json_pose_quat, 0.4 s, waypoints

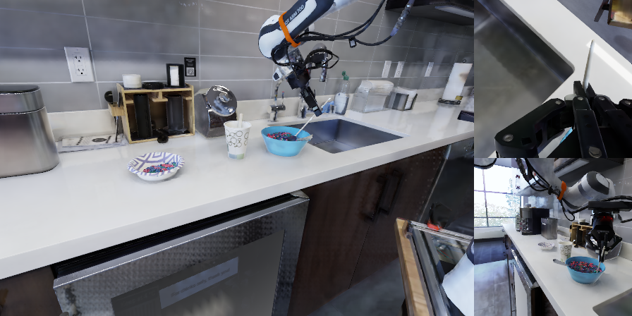R 408 -411 140, -59 -11 -80, -19 98 0, 5. Camera 299 479 325, 39 -83 -40, -90 -44 4
{"arm": {"position": [0.408, -0.411, 0.140], "rotation": [0.312, 0.090, -0.945, 0.029], "gripper": 0.005}}

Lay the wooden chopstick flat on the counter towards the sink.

{"arm": {"position": [0.410, -0.405, 0.134], "rotation": [0.299, 0.086, -0.950, 0.027], "gripper": 0.000}}
